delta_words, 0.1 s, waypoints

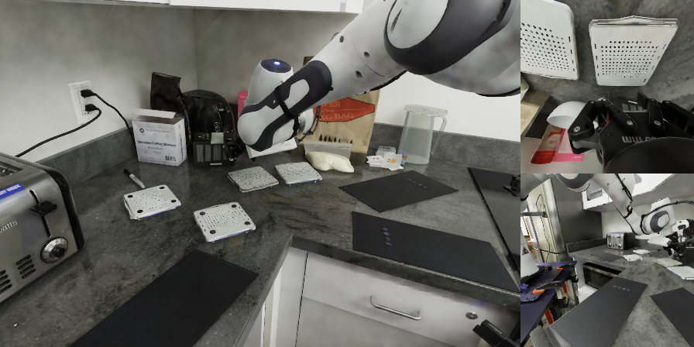R -41 397 852, -22 88 42, -87 1 -49, 66. Camera 447, 1 46 89, 100 -3 0

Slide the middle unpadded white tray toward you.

R left 6 down 30 away 18 tipleft 1 close 1
